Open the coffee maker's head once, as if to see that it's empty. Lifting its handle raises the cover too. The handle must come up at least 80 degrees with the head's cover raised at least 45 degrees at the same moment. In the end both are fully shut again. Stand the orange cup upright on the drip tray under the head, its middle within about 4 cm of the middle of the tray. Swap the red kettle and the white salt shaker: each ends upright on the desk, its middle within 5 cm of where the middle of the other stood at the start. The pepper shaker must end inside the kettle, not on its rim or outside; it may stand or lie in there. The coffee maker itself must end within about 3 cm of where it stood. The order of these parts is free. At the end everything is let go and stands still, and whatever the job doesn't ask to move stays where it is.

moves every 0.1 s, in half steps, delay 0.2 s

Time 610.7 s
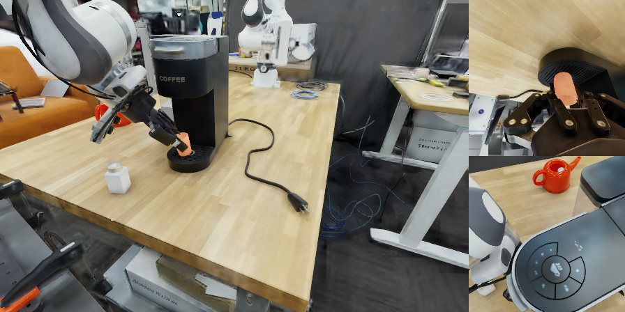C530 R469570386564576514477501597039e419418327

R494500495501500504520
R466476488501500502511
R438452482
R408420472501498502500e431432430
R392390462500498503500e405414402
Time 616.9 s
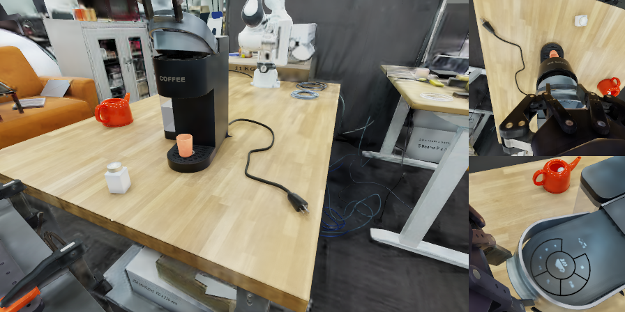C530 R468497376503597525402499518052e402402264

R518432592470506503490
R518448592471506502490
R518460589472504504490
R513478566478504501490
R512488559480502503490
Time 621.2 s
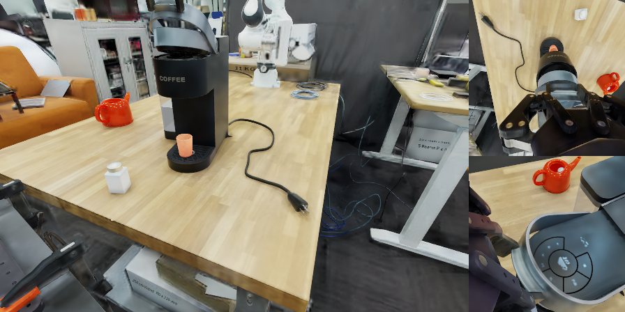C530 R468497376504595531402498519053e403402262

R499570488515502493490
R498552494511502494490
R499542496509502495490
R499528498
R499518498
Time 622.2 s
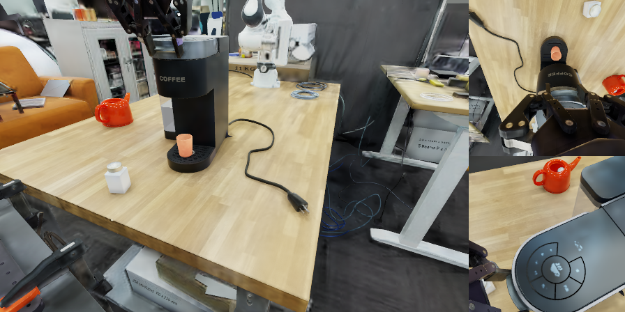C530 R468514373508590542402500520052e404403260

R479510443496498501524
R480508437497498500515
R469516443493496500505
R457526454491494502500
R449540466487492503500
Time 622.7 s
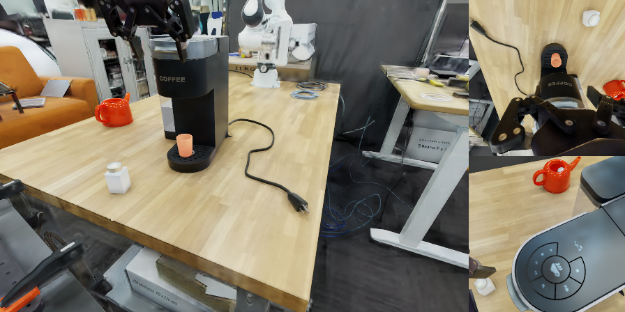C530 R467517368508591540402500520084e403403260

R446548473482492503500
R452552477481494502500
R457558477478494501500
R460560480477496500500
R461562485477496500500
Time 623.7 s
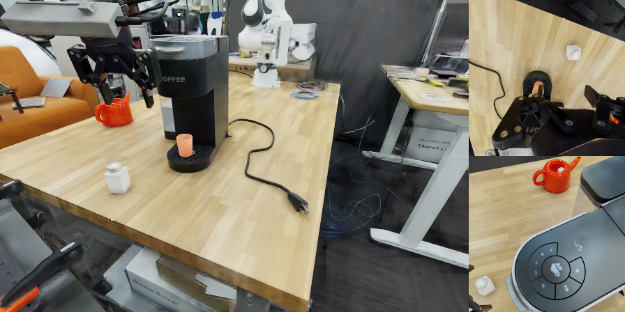C530 R450537360501598522401499510077e403400271

R460564490480500500500
R472546494484502499500
R475544494486502501500
R476538495487502500500
R476536495488500501500
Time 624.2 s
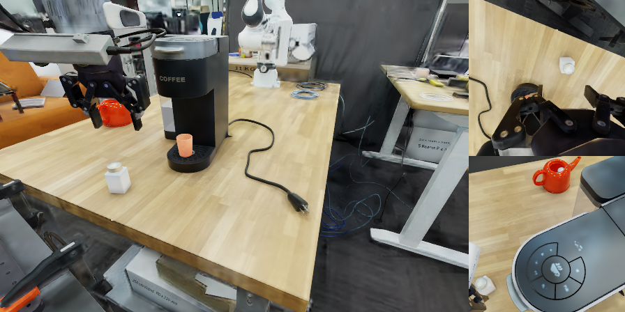C530 R443549358501599511400500507077e403399285

R485526497490500500500
R489522499493500500500
R492518499493498500500
R492516499493498500500
R493516500493498500500
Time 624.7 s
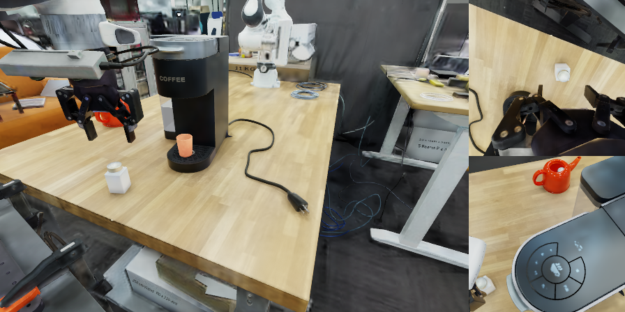C530 R439555357500600505400500507077e402400294

R493516500494498499500
R491516502494498499500
R490516500493498500500
R491510502
R495504504
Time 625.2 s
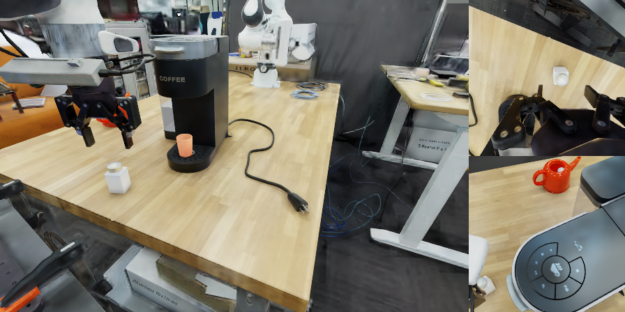C530 R437558356501600502400500506077e400400300

R496500505
R496498505
R495498506
R494498505
R494498505
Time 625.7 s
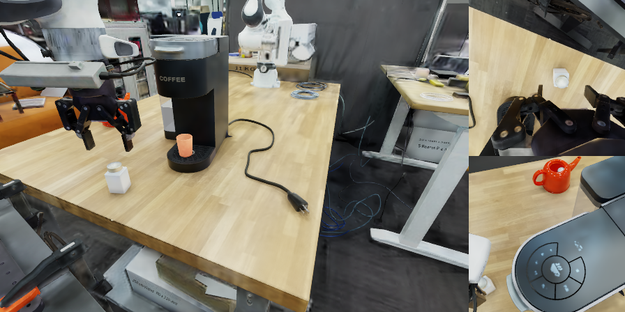C530 R437559356501600500400501505077e399401302

R496498501
hold
hold
hold
hold
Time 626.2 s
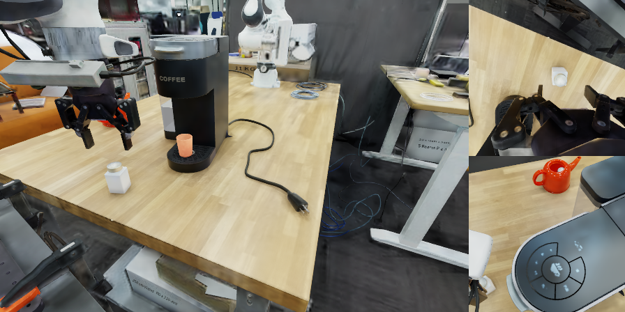C530 R436559357500600500400500505077e399401303

hold
hold
hold
hold
hold
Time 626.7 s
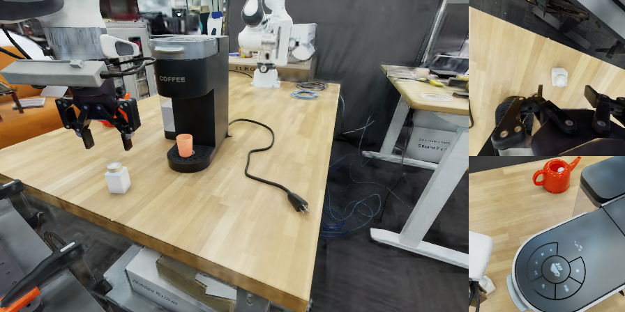C530 R436559356500600499400500505077e399401303

hold
R498510501507502500500
R498520501513502500500
R502532499518498497500
R508542494518496494500
R515548486515496491500
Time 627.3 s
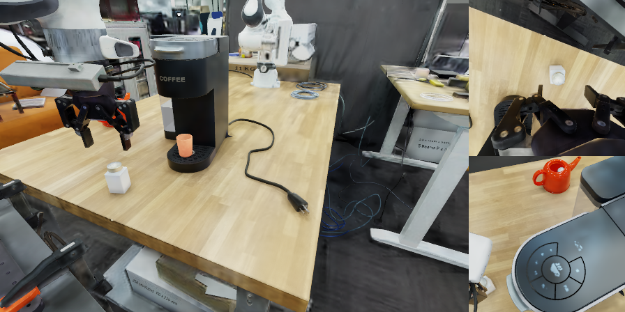C530 R435559358497600504400497508077e398401304

R519550485515496491500e501534587
R521552489515496491500e514538587
R524552492517496489500e522540584
R524558492514496489500e525544585
R525562491514496489500e525546585
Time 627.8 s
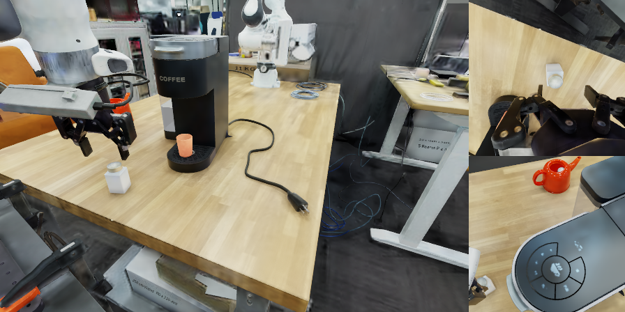C530 R433565358497599516400496507077e396404314

R523570490510496490500
R524574489505496491500
R528558484500498490500
R527540479495498491500
R523524477492498493460
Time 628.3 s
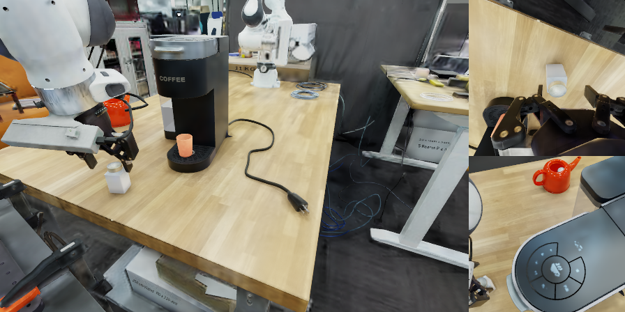C530 R433574360498596528400496507077e399410325

R516512478492498493460
R515506476492498493460
R513506475492498493460
R512504476494500495460
R507504480494500495460
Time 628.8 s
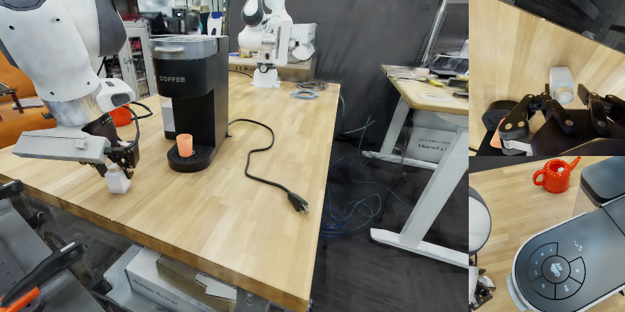C530 R435577360499596529400498506051e400413329

R502472496495500496463
R500442510496500498467
R498422544497500500467
R494410575501500502467
R490424563
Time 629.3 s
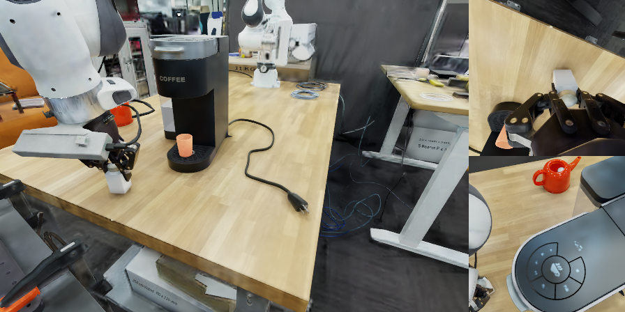C530 R437576358502597525400500505033e400413329

R491446534506504501490
R494468505504504502490
R495482491
R497486490
R495486494
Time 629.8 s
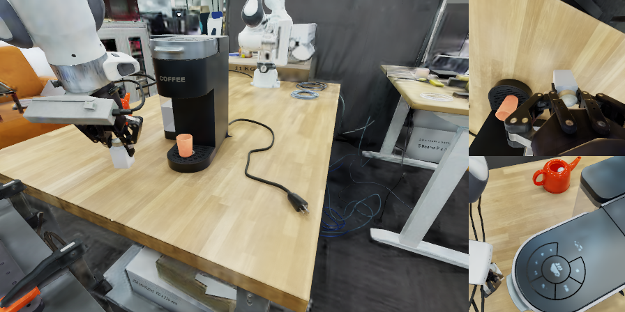C530 R437567368502597525400501504033e397408322

R495486496
R494488499
R497492500
R498496501
hold
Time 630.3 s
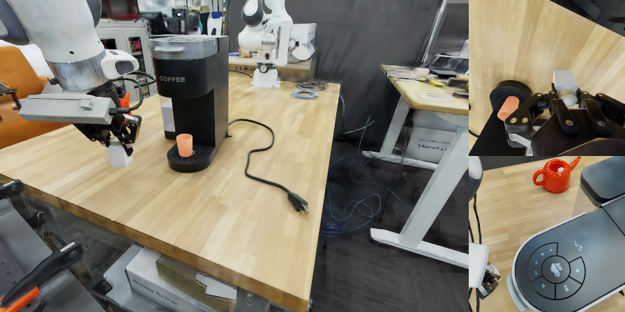C530 R436565367501597526400500505033e398407320

hold
R502504499
R502504499
R502504499
R502504499
R502504499
R502504499
R502504499
R502504499
R500504500
R500504500
R501504502
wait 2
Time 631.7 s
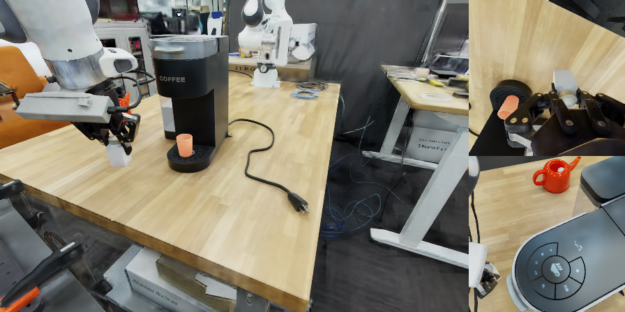C530 R436565367501597526400500505033e398407319

R502500503
R501500504
R501500504
R503500518500514500490
R503502530500526500490
R501502544500540500490
R496504554499548498490
R494508558497554500490
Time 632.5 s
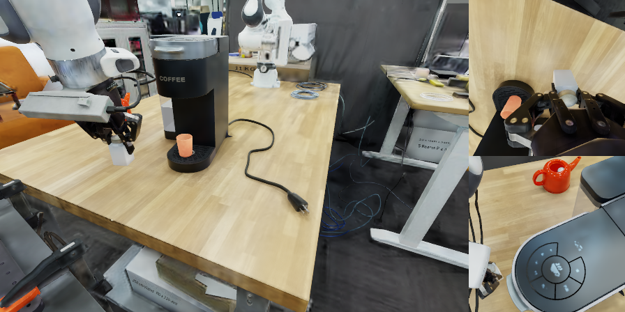C530 R437565369503596526401500512033e398407320

R494510558497556500490
R497510558498556501490
R500510556500556500490
R501510550500550500490
R499508538499540498490
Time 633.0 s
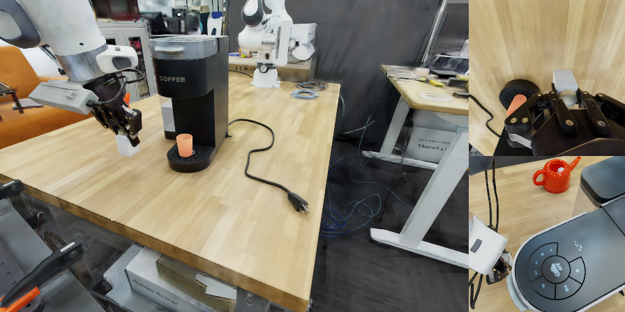C530 R437565379511597523410500544033e395410326

R499506538499542498490
R500506540499546498490
R497506542498552501490
R494526535497544502490
R496544528497536502490
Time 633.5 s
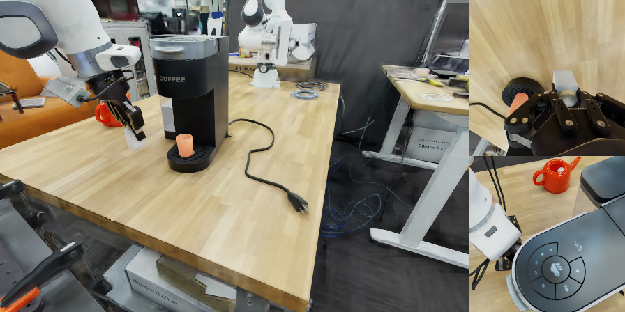C530 R438565389518596520426500568033e388414332

R503560513497522502490e494548555
R508570504497514502490e525548556
R509562498498508504490
R509552498500506503490
R507532500
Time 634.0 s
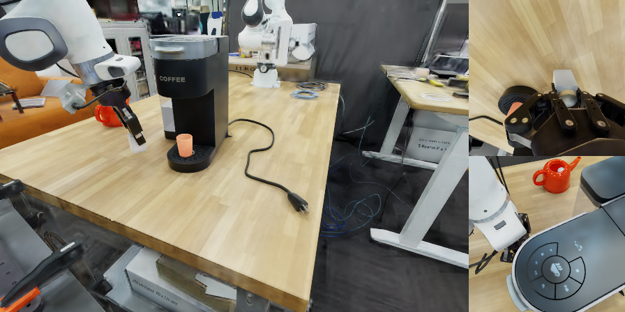C530 R436572393522596516439501579033e381420339

R504518502
R501506502501500502533
R498502501500498503533
R499500498500498503533
R498502497500498503525
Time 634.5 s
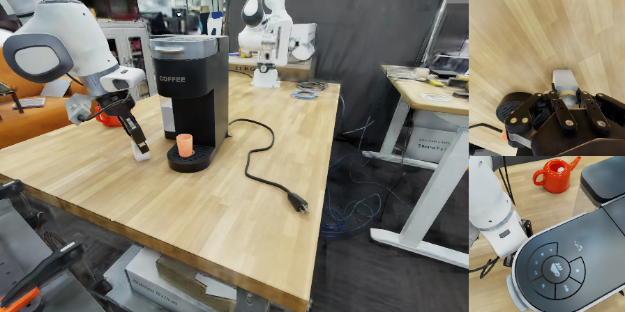C530 R438577394522596515441500581037e385424343

R498468497500498503517
R498436497500500503508
R490396487500500503509
R472366471499500506509
R454364450500502510519
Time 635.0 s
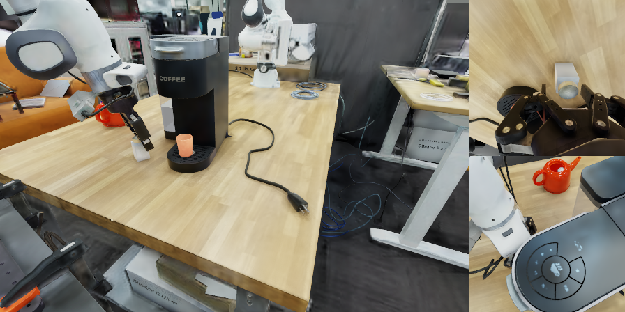C530 R441573395524596516440502580068e382423341

R445404441498504514512
R441418429498504517510
R450456438497504515500
R461476449497504515500e519458430
R462498461497504515500e526472455
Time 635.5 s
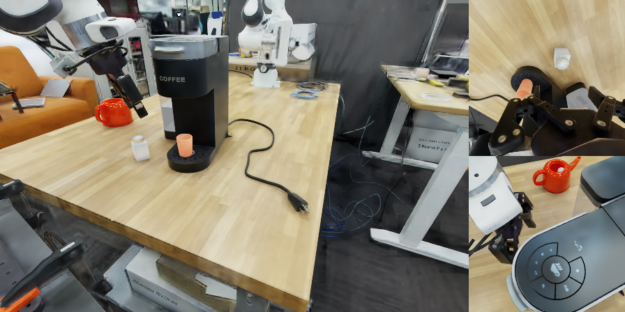C530 R440551393526595517439503579088e371411324

R470508468495504514500
R475510474497502512500
R476510478497502512500
R475510481497502512500
R479506483497502510500
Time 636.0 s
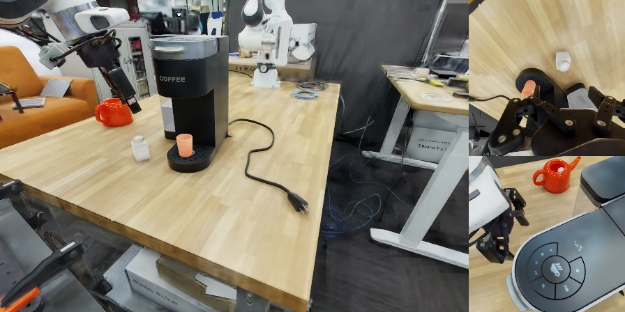C530 R438549390525595517439502580088e371408318

R484502489500502507500
R491500495
R494500499
hold
R504500502
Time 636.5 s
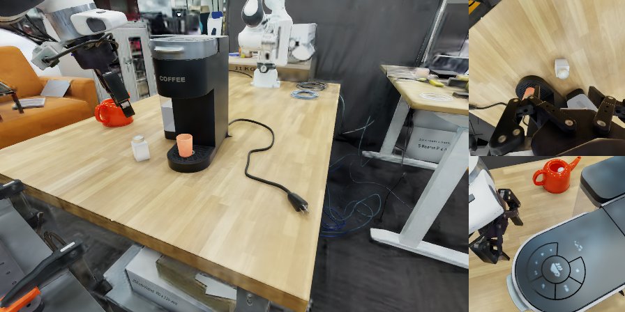C530 R435550387520597516440499580088e374406316

R507500502
R507500502
R507500502
R507500502
R507500502
R507500502
R506500501
R506500501
R506502501
R503502500
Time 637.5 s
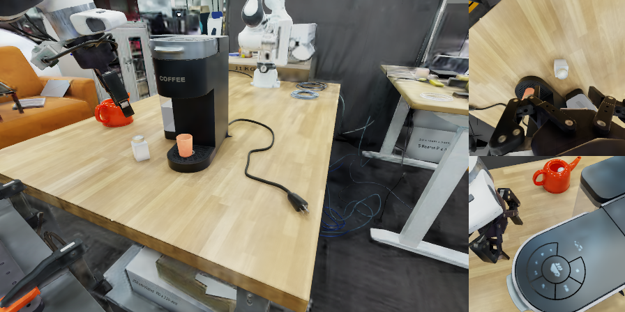C530 R434549388520597516440499580088e374406316

hold
hold
hold
hold
hold
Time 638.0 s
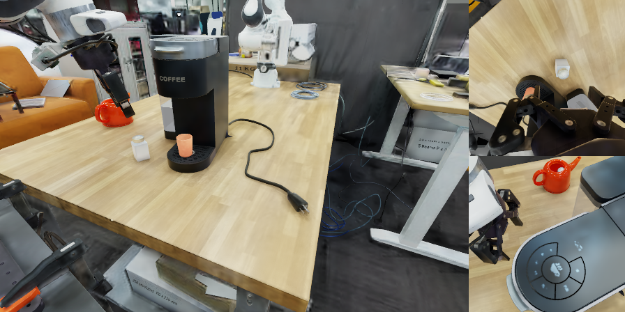C530 R435550387521596516440500580088e374406316

hold
hold
hold
hold
hold
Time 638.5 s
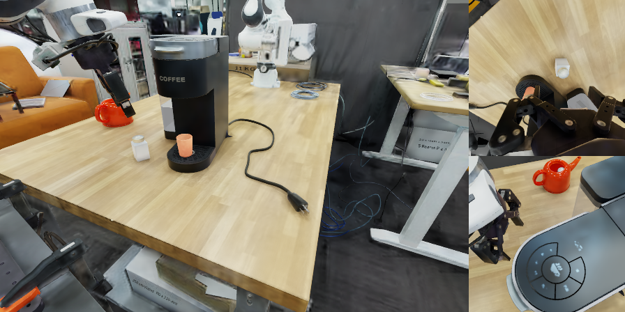C530 R435550388521596516440500580088e374407316

hold
hold
hold
hold
hold
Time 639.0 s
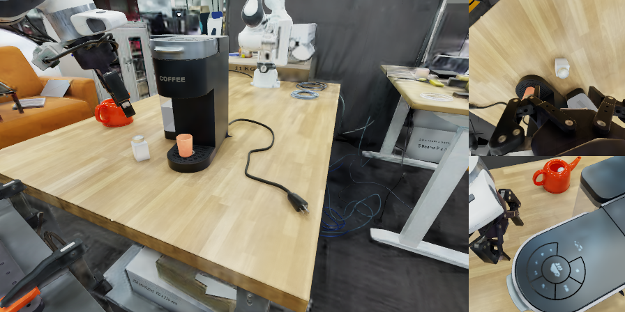C530 R435550388521596516440500580088e374407316

hold
hold
hold
hold
hold
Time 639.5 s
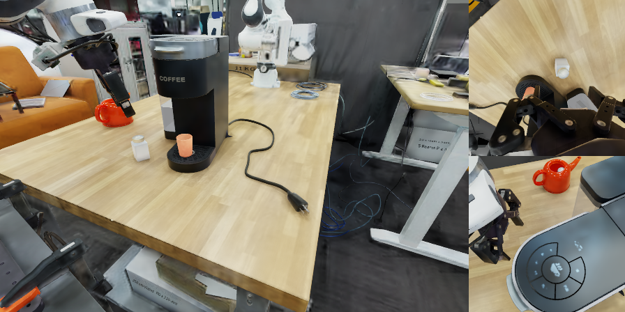C530 R435550388521596516441500580088e374407316

done
